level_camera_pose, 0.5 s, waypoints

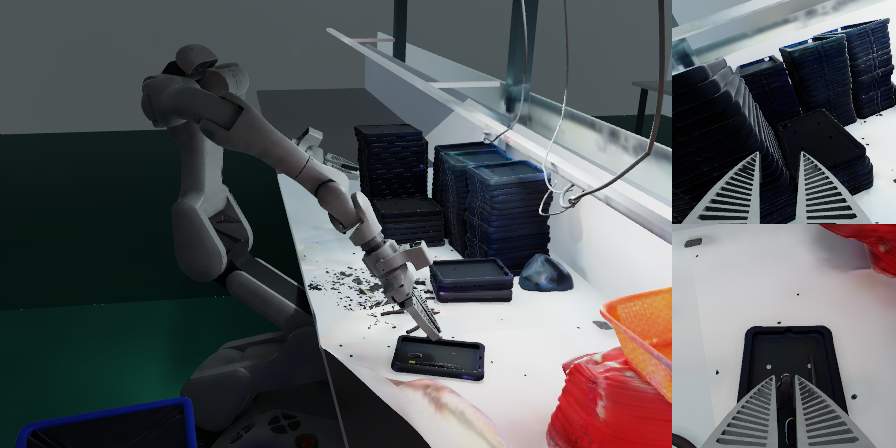R 224 773 1405, 56 82 -13, -22 0 -98, 18. L 59 618 2187, 92 36 13, 2 31 -95, 41. Camera 841, 0 34 94, 100 0 0
R556693601556582487478500402018 L515655797592536513502531405041

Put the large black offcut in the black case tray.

R556701599556582487479499402013 L515655797592536513502531405042
